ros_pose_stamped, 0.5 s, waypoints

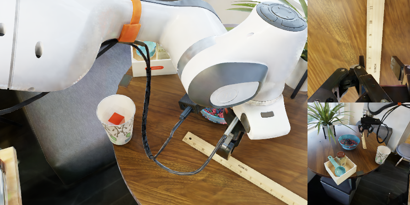R 661 -55 67, -1 -2 -100, 84 54 -2, 47. Camera 394 -283 639, 21 56 -80, 94 -35 0
pose: {position: {x: 0.6608, y: -0.0554, z: 0.0671}, orientation: {x: 0.478, y: 0.878, z: -0.013, w: 0.002}}
gripper: {position: 0.0475}

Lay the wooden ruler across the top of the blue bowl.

pose: {position: {x: 0.6622, y: -0.0570, z: 0.0553}, orientation: {x: 0.471, y: 0.882, z: 0.001, w: 0.000}}
gripper: {position: 0.0472}
